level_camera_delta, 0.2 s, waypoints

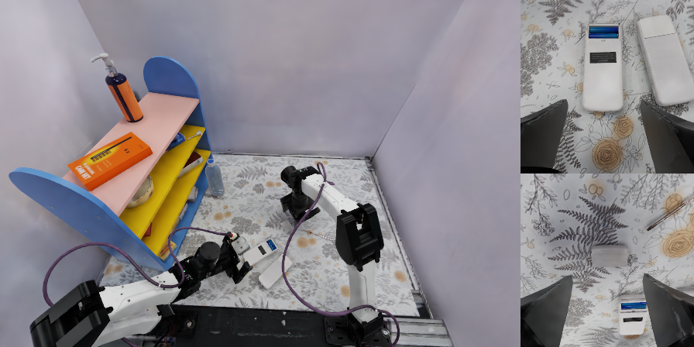R 139 797 437, 13 99 6, 48 -1 -88, 73. L -42 798 277, 76 44 47, 53 0 -85, 78. Camera 859, 1 77 64, 100 -1 0

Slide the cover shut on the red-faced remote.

R500510502500500500499 L506506505500501500501
